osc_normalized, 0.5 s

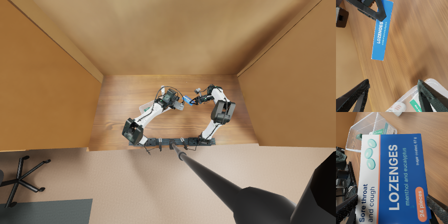R 347 -188 125, -1 81 -58, 53 -49 -69, 74. L 329 -44 179, 40 -56 -73, -70 33 -64, 64. Camera -19 43 922, 32 -1 -95, -1 -100 0

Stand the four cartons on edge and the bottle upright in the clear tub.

[0.003, -0.007, -0.005, 0.007, 0.002, -0.004, -0.36, 0.036, -0.169, -0.034, -0.033, -0.087, -0.127, -0.39]
